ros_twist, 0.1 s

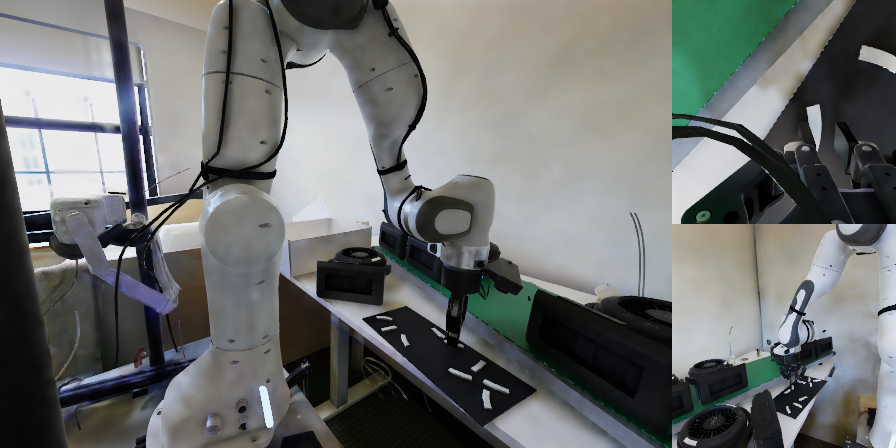R 415 -102 26, -2 0 -100, -87 -50 1, 22. Camera -75 -438 381, 48 85 -20, 87 -49 1

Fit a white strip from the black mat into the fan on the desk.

twist: {linear: {x: 0.000, y: 0.000, z: 0.000}, angular: {x: 0.00, y: 0.00, z: 0.00}}
gripper: {position: 0.022}
